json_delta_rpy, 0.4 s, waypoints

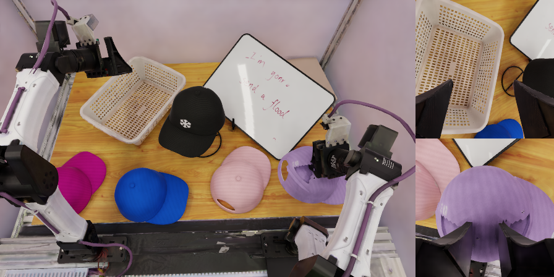R 197 -367 172, 60 17 -78, 22 -98 -4, 29. L 486 220 279, 68 -49 -54, -31 -87 39, 84. Camera -84 -48 847, 49 0 -87, -3 -100 -1

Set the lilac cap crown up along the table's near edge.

{"right": {"position": {"x": -6.8, "y": -15.5, "z": -36.8}, "rotation": {"roll": -5.5, "pitch": -1.1, "yaw": 2.5}, "grip": 0.00}, "left": {"position": {"x": 30.9, "y": 36.7, "z": -38.9}, "rotation": {"roll": 7.9, "pitch": 0.0, "yaw": -7.5}}}
